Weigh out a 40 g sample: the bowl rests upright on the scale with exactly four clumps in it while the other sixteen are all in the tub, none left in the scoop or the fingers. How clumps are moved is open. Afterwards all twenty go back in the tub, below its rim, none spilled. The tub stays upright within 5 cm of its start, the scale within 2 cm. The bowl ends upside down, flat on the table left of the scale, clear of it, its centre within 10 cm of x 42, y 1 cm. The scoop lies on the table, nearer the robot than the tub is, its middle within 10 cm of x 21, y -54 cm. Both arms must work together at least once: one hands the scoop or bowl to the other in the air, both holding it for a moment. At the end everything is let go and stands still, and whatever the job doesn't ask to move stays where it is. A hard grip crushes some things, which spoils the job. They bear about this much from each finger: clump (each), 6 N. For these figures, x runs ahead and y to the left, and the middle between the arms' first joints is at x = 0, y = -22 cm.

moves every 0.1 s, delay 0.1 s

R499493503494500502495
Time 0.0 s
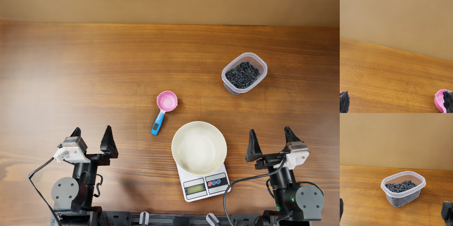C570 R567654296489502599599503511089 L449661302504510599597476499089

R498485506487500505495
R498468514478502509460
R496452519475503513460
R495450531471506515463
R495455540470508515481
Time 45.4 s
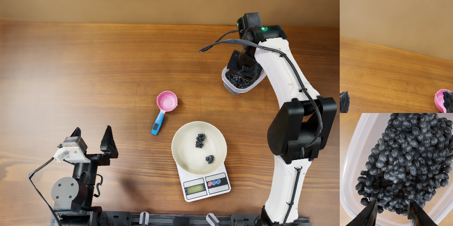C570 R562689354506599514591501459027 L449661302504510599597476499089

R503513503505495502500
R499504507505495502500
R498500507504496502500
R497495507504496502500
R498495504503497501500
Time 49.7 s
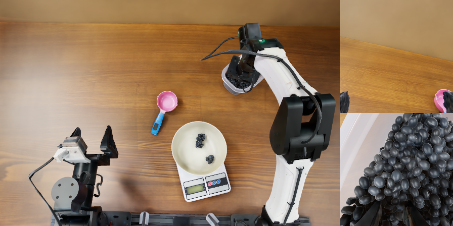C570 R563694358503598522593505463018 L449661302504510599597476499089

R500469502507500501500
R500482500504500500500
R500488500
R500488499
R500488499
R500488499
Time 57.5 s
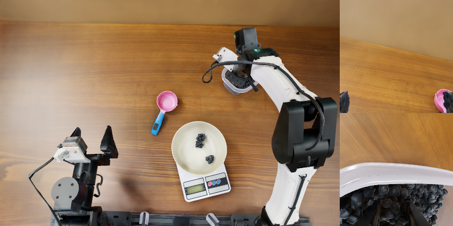C570 R562693360511592537557464574020 L449661302503510599597476499089

R500473501506500501500
R500478501505500501500
R500478500504500501500
R500478500504500501500
R500481500504500501500
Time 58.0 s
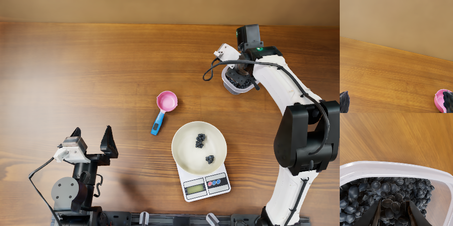C570 R562689361510591540557462573020 L449661302504510599597476499089

R500487499
R500497498
R501504497
R501506497
R501506497
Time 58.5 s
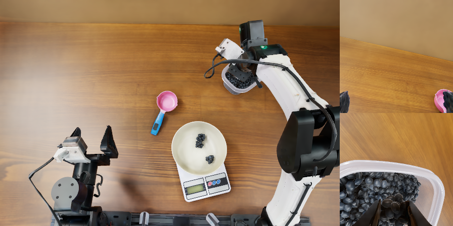C570 R562683361509589544558459571020 L449661302504510599597476499089

R501505497
R501504498
R500503499
hold
hold
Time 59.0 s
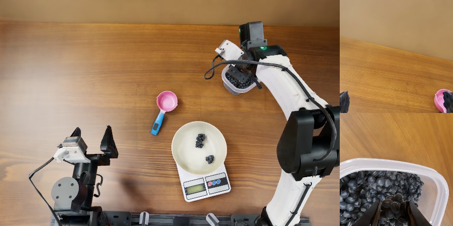C570 R562684360509590543557460571020 L449661302504510599597476499089

R500490497498501500500
R499478495497502501500
R489470480497504503500
R479464470500506505500
R472468451498508506500
R463477438496508506500
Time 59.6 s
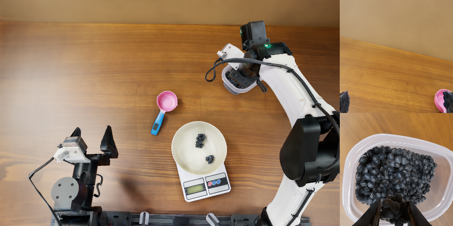C570 R561679350510594533561468573020 L449661302503510599597476499089

R461487433494509506500
R463491432493510506500
R465492432493511506500
R465490432494511506500
R464490431493512506500
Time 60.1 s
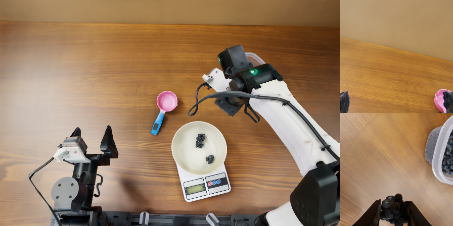C570 R546674321507597521567480572020 L449661302503510599597476499089

R464491431493512506500
R466497434493513507500
R467502436493513506500
R476518451493512505500
R482533466494511504500
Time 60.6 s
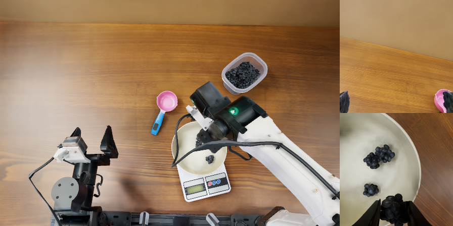C570 R532672293502599511574491567020 L449661302503510599597476499089

R491543483496509503500
R495544490497506501500
R497536494497504500500
R498531495496502499500
R497520496497501499500
